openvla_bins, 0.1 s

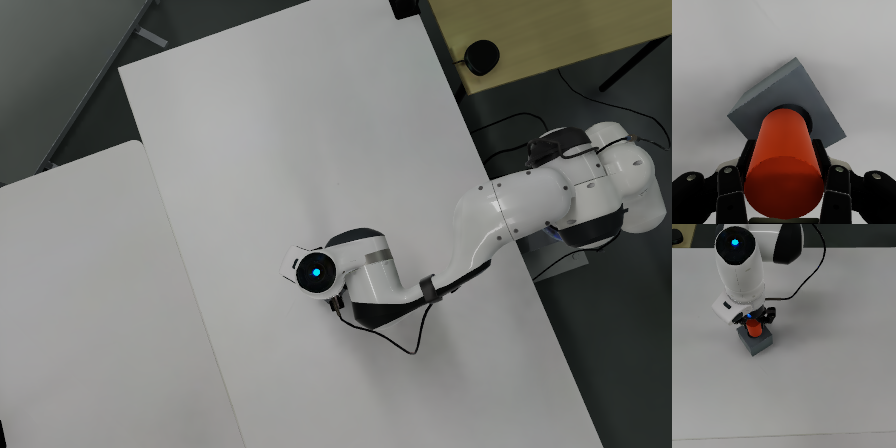R -13 129 1373, 6 13 99, -34 -93 15, 46. Camera 1504, 0 -16 -99

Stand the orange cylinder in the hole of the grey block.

128 128 128 128 128 128 16
